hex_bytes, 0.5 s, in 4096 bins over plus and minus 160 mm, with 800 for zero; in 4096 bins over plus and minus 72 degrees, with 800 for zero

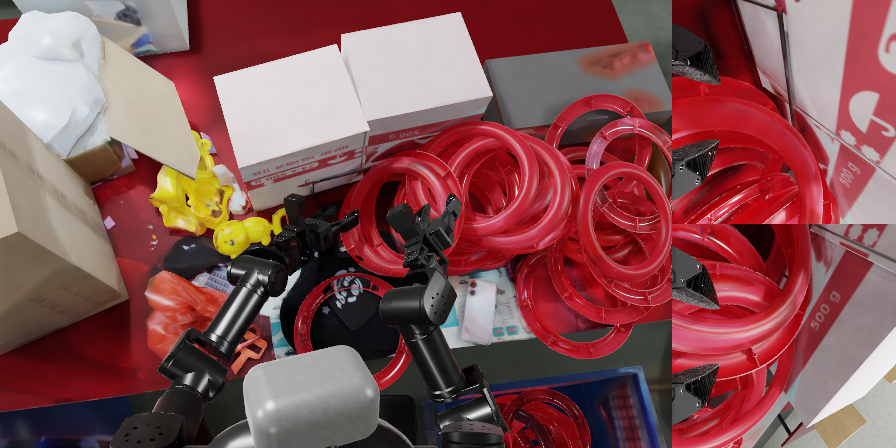R 242 1170 499, 26 49 83, 76 -64 14, 56. L 28 1319 540, 61 44 66, 78 -47 -40, 57. Camera 1384, 0 94 35, 100 0 0

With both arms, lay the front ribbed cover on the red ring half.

79B7DB915802802804D3A7AC7FC91A8038027F9D2A
